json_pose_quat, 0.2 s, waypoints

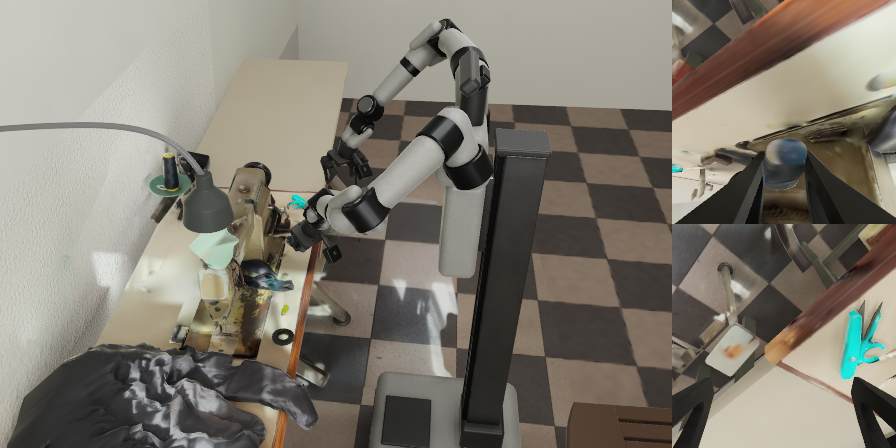R 343 -324 99, 24 -11 -97, 70 71 9, 89. L 409 -6 61, 43 -30 -85, 55 83 -1, 25. Camera 79 1577 1237, 12 -82 -56, -99 -14 0
{"right": {"position": [0.343, -0.324, 0.099], "rotation": [0.131, 0.381, 0.915, -0.003], "gripper": 0.089}, "left": {"position": [0.409, -0.006, 0.061], "rotation": [0.257, 0.275, 0.923, -0.084], "gripper": 0.025}}

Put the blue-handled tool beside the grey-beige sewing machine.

{"right": {"position": [0.344, -0.324, 0.099], "rotation": [0.129, 0.384, 0.914, -0.006]}, "left": {"position": [0.408, -0.030, 0.049], "rotation": [0.251, 0.277, 0.924, -0.077], "gripper": 0.000}}
